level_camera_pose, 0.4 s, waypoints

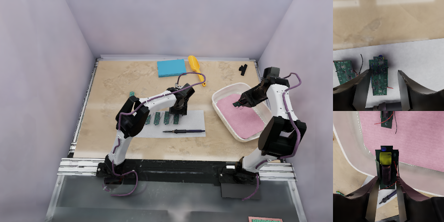R 384 822 495, -4 94 34, 46 31 -83, 28. L 49 943 494, 6 94 34, 99 -3 -10, 45. Camera 977, -2 88 48, 100 2 0
R596706374496594534546531417028 L512736373506594534599497490045

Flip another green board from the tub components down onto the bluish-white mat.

R557692374453556568532583454009 L515713375553574541580441504086
